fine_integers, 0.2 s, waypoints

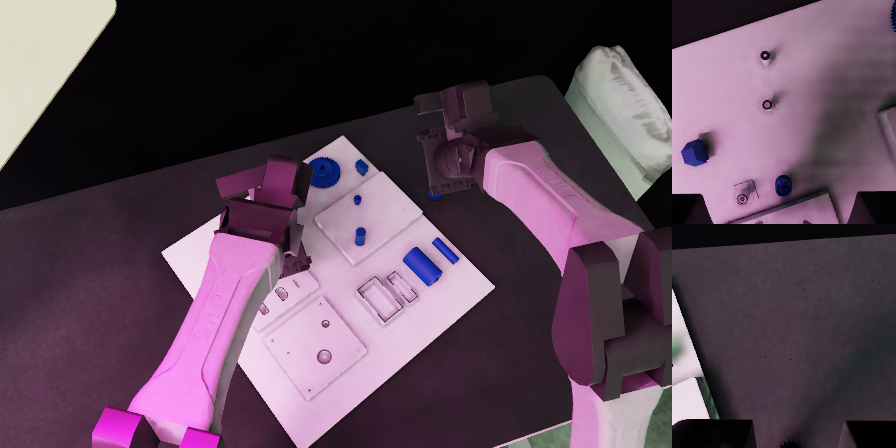R 522 -297 35, 55 -4 -83, -9 -100 -1, 12. L 449 -5 46, 40 2 -92, 4 -100 0, 28. Camera 144 8 757, 45 -15 -88, -31 -95 0
52231,-29697,3501,29862,-1346,8978,1245,44905,-467,4573,-30647,-577,-6436,2800

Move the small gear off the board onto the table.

52115,-29885,2654,29854,-1438,8735,0,45196,-643,5281,-30698,-573,-6798,2760
